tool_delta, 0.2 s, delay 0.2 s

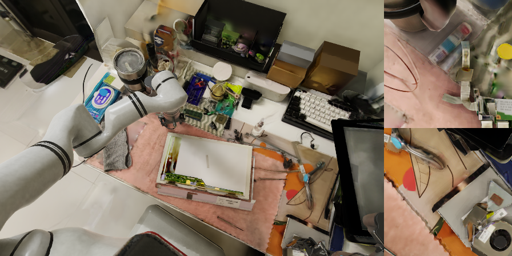R 294 612 -95, 0 100 0, 48 0 -88, 40. L -70 738 329, -4 98 17, 97 0 22, 49. Camera 752, 0 92 38, 100 0 0

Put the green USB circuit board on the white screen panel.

R500500500500500500499 L500500504500500500499
